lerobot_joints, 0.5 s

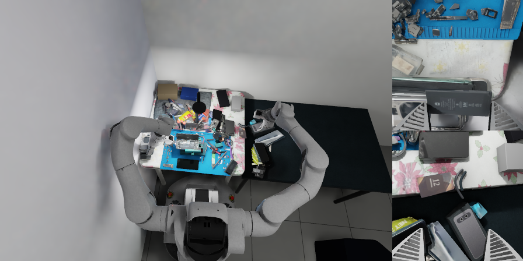R joints 19 -58 -101 -80 15 -28 56, 662 -357 157, 30 6 -95, 94 -17 29, 80. L joints -45 27 150 -101 -45 49 -43, 479 350 94, -1 39 -92, -100 3 3, 79. Camera -100 38 1399, 48 2 -87, 5 -100 1
{"right_j1.pos": 18.8, "right_j2.pos": -57.9, "right_j3.pos": -100.7, "right_j4.pos": -80.0, "right_j5.pos": 15.4, "right_j6.pos": -28.2, "right_j7.pos": 56.2, "right_grip.pos": 67, "left_j1.pos": -45.0, "left_j2.pos": 27.3, "left_j3.pos": 150.3, "left_j4.pos": -100.8, "left_j5.pos": -44.9, "left_j6.pos": 48.7, "left_j7.pos": -43.0, "left_grip.pos": 66}

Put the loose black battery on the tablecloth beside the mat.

{"right_j1.pos": 18.8, "right_j2.pos": -57.9, "right_j3.pos": -100.7, "right_j4.pos": -80.0, "right_j5.pos": 15.4, "right_j6.pos": -28.2, "right_j7.pos": 56.2, "right_grip.pos": 68, "left_j1.pos": -39.6, "left_j2.pos": 29.6, "left_j3.pos": 143.6, "left_j4.pos": -109.0, "left_j5.pos": -50.0, "left_j6.pos": 60.8, "left_j7.pos": -32.5, "left_grip.pos": 63}
